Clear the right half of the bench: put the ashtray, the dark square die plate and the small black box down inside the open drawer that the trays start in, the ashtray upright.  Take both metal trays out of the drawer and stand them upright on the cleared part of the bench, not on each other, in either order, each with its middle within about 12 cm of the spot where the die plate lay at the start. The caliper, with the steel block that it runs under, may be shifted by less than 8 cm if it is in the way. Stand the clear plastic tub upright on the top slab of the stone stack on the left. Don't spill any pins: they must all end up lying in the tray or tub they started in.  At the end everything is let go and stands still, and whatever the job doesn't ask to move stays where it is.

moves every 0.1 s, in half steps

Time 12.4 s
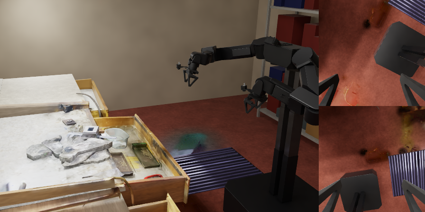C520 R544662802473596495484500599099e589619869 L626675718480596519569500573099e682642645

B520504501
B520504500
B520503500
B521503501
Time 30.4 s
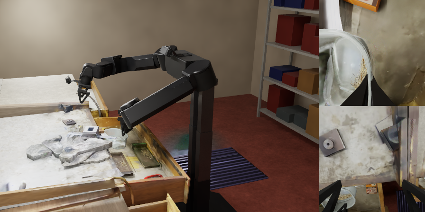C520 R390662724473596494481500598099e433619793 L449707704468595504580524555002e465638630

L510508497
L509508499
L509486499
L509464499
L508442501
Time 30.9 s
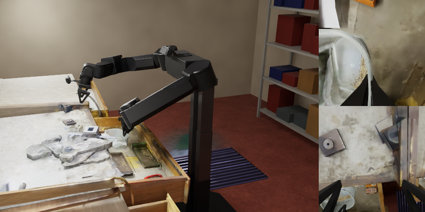C520 R390662724473596494481500598099e433619793 L451707704471596503580523555002e465637630

L502424505
L492436505504502506497e486446497
L492462505504502506498e489462500
L499482502
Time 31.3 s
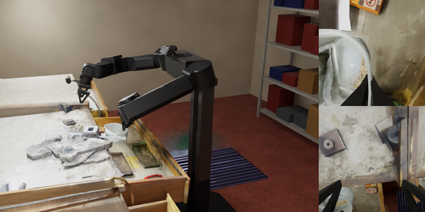C520 R390662724473596494481500598099e433619793 L450699703470595504579523556002e464632629

L506490502
L503488503
L503488503
L499488502
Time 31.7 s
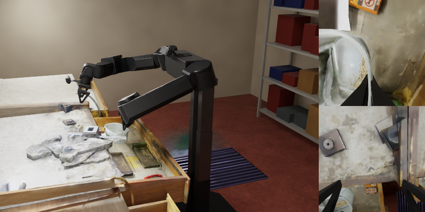C520 R390662724473596494481500598099e433619793 L450698704470595504580523556002e464631629

L499492502
L501496503
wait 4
L502478494500496500498
L504456489501490498498
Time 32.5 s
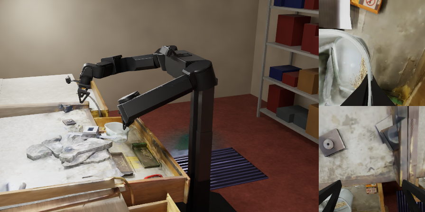C520 R390662724473596494481500598099e433619793 L451697703470595503579523556002e463630629

L502418477504482501498
L497390467506472502498e494414476
L495374451506462500498e499394470
L483368436504458506498
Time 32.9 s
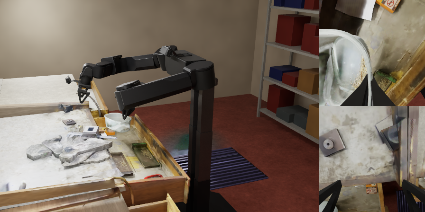C520 R390662724473596494481500598099e433619793 L452680697472596497567522571002e462616627

L479382426507452503498
L475394414508446501498
L456408400507440503498e538412433
L444418393507440505498e545418431
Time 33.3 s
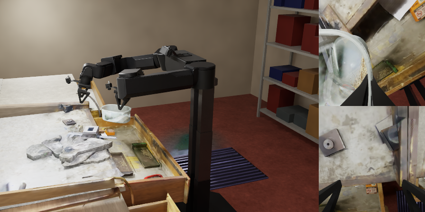C520 R390662724473596494481500598099e433619793 L448658679476597489534519592002e467598616

L430444384505438504498
L419464380506432502498
L415488374506430500498
L411496373506432502498
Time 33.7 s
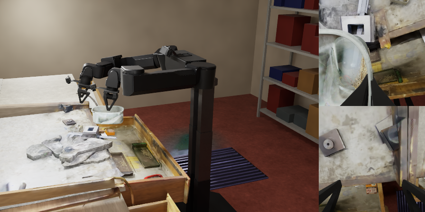C520 R390662724473596494481500598099e433619793 L435653658482597482495517598002e474593606

L410506370506434500498e525496467
L413516369507436498498e517500477
L410512364501440503498
L414516361502442501498
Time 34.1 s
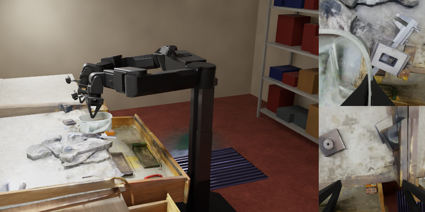C520 R390662724473596494481500598099e433619793 L419654637488597480460514591002e476593602

L428532373503452497498
L441544384503460497498
L468550422503474497498e495518502
L484546451503484499498e494508504
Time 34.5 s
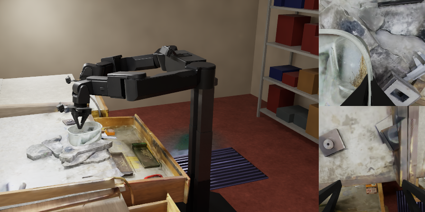C520 R390662724473596494481500598099e433619793 L409662621493598481443512581002e476596602

L493534467494494498498
L496530482
L500526489
L502520494
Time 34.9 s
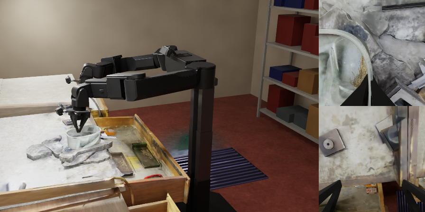C520 R390662724473596494481500598099e433619793 L408664619493598479442513581002e475597603

L501516492
L501512492
L501512492
L501512492
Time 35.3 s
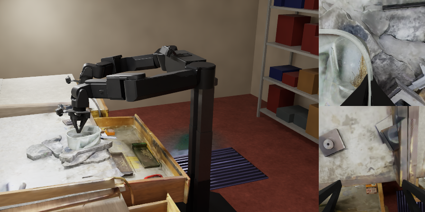C520 R390662724473596494481500598099e433619793 L408664618494598479442513580002e475597603

L502510494
L501506496
hold
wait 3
R498490499503492497500 L500500500502500501526
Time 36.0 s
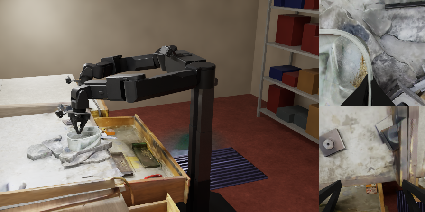C520 R390662724473596494481500598099e433619793 L409665618494598479441514580002e475598603

R494480498506484496500 L500500500502500501526
R483476500510468495500 L500480500500500500520
R475480503515456493500e497444501 L497458503
R469492514518454492500e498442499 L501432498499502504500
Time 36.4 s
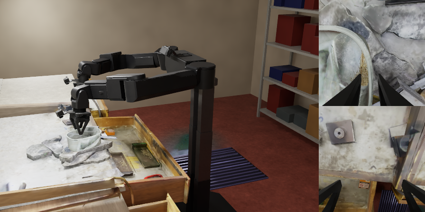C520 R390659721480598495450494587099e432613793 L409664618496598480441514580027e476596602

R460490521521452495500 L504412495498504506500e520420499
R464500521521452491493 L544424480502512507500e553422460
R468506518519452490493 L578438452497516507500
R469506514519450490493e490458475 L616466437503518503500
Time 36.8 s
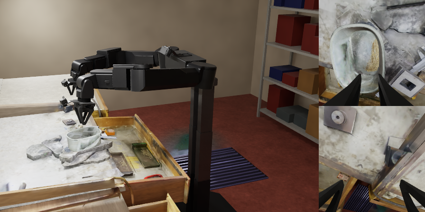C520 R385659725486599502420488558092e432606791 L417652614491598482446510584027e486586595

R473504505519448490500e486452463 L622478441505524504500
R467502507522448493494 L627484451507530505500
R469506508518450492500 L625484451505528508500
R471512508519450490494 L624486448505526508500
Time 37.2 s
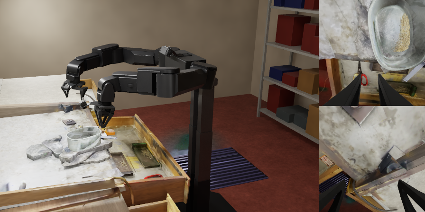C520 R381661725490599511402488517085e429600784 L440651602485598490461504592027e512585577

R469506508518450492500e482464440 L626492449504524506500
R466504504518448492493e483458432 L616496452502518505500
R466502511522448493495 L608500457503514503500
R465512508519452494493 L579504472501510503500
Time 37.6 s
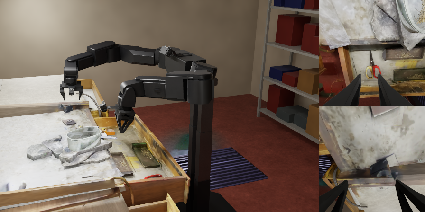C520 R377662726490597520404495473077e426595772 L461651592482598494471500596027e537588568

R467518509519454494500 L556506481
R474530505512474496494e490500443 L527502497
R481544499504490495500e491508456 L511496506
R491530512507496498500 L505492504
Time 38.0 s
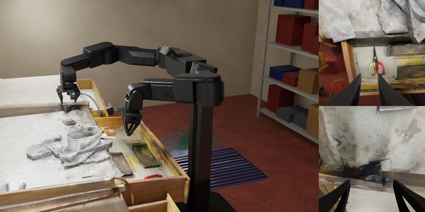C520 R372666726486596525411499454070e424595762 L466653590482598495472500596027e544589567

R496512505 L505492504
R504512500 L505492504
R504512500 L505492504
R504512500 L504494501
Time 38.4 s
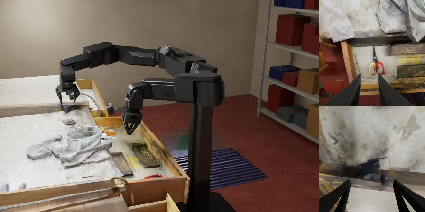C520 R371666726486596525411499455070e423596762 L466652590482598494472500596027e545589567

R504512500 L503496499
R504508501
hold
hold
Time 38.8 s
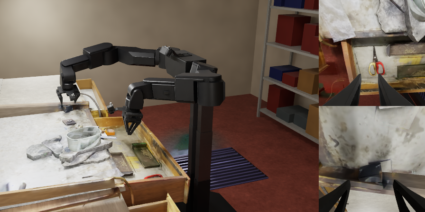C520 R372668726487596525411500455070e423596762 L467652590481598494472500596027e545589567

hold
R498516506
R498534510
R498546516
R498546516
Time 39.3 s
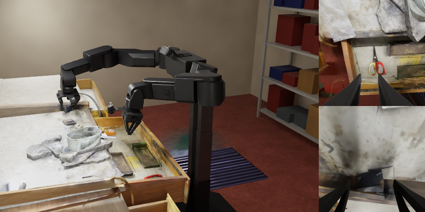C520 R371674726487596525411500454070e423601762 L467652590481598494472500596027e545589567

R495532519
R494522521e500502500
R495508518e501492498
R493496519506500502500
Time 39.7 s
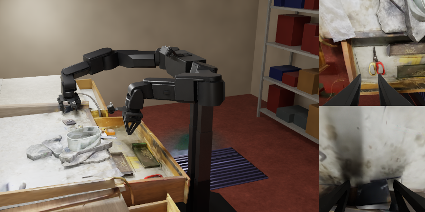C520 R372680728489597524411501455070e423604762 L467652590481598494472500596027e545589567

R493488508
R491486507
R493486506
R493486506
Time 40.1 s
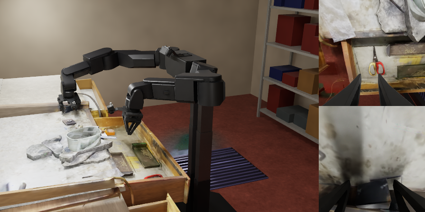C520 R372680728489596524411501455070e423604762 L467652590481598494472500596027e545589567

R493488506
R496492505
R499496504
hold
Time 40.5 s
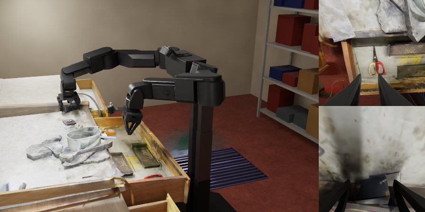C520 R371679729488596524411500455070e423603763 L467652590481598494472500596027e545589567

hold
hold
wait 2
R500500500500500500463
R499500502500500500463
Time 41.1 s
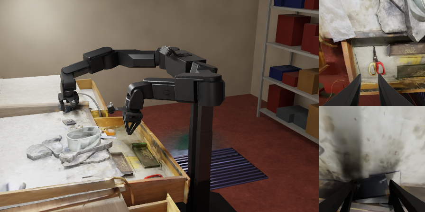C520 R371679729488596524411500455054e423602763 L467652590481598494472500596027e545589567

R501482498501500498476
R502464494500500500483
R499446485499500502484
R503440480499500502483e504446484
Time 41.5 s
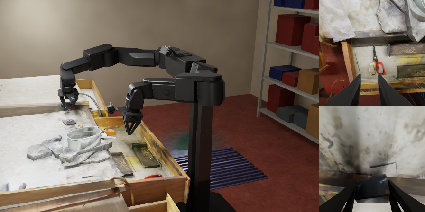C520 R371672729489596524410500457050e423598762 L467652590481598494472500596027e545589567

R504464484e504462484
R503486493504496501490
R506506489
R506508489
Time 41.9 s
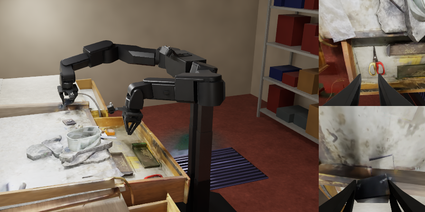C520 R371668729488596524410500457050e424594762 L467652590481598494472500596027e545589567

R507506488
R506506489
R506506489
R504504495
hold
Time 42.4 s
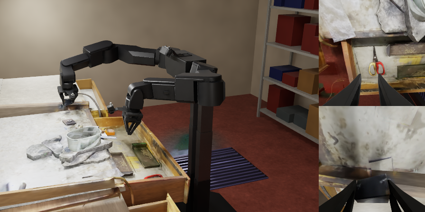C520 R371668727488596524410500456050e424594761 L467652590481598494472500596027e545589567

hold
hold
R517494496
R532486489
R575492488498498499490
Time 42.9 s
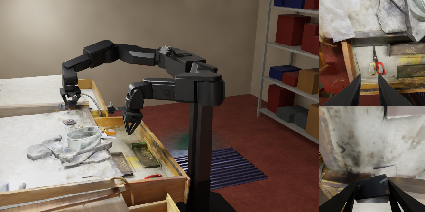C520 R376669724488596525410500456050e424593763 L467652590481598494472500596027e545589567

R596492500498502506490
R632510507497498501490
R649526501496496499490
R654528494494496500490
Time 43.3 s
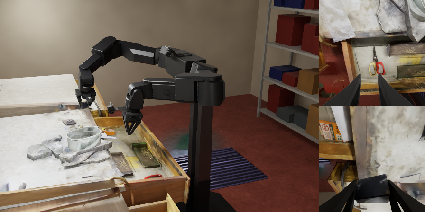C520 R398672724485596524408495461050e428591776 L467652590481598494472500596027e545589567

R651530495494496500490e516504549
R651540502496496499490e509514533
R649548507498496499490
R645564506496498499490
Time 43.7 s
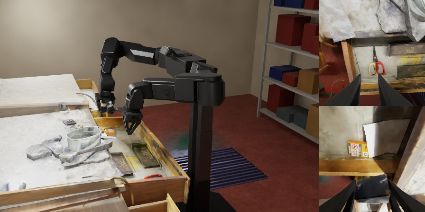C520 R424679723480596520408489463050e429595781 L467652590481598494472500596027e545589567

R642578509497500497490
R627594510
R613604507500498496490
R582608503
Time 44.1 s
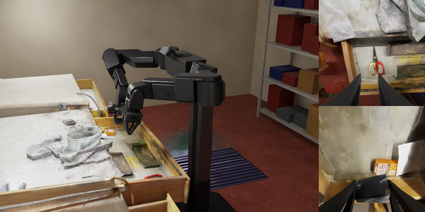C520 R444698723479596517407486465050e426612778 L467652590481598494472500596027e545589567

R562608506500500494490
R523582507e509580499
R505562510505504498490e512562509
R490542503
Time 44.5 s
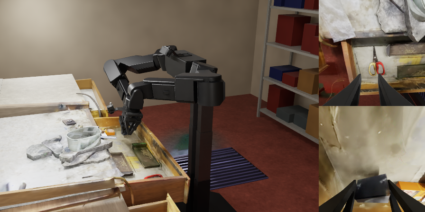C520 R452713724482597517408489463050e427626775 L467652590481598494472500596027e545589567

R480530501500506504490
R485518501
R493510502
R494504500
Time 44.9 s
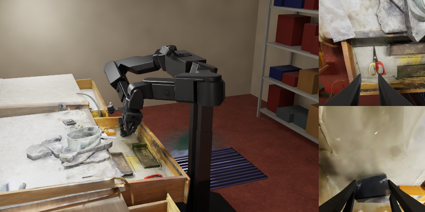C520 R451715724481597518407488464050e427628775 L467652590481598494472500596027e545589567

R493504502
R493504502
R493504502
R496502500
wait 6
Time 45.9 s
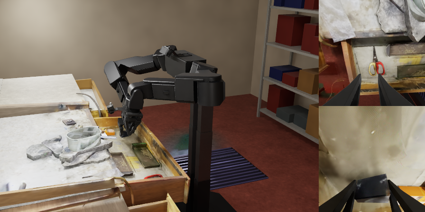C520 R450716724481596518407488465050e427629775 L467652590481598494472500596027e545589567

R500500500500500500518
R500500500500500500518
R500500500500500500516
hold
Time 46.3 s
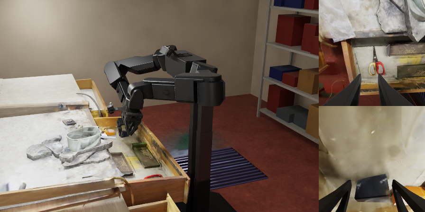C520 R450716724481596518407488465067e427629775 L467652590481598494472500596027e545589567

hold
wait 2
R502474501
R506450502
R501406496497496497500
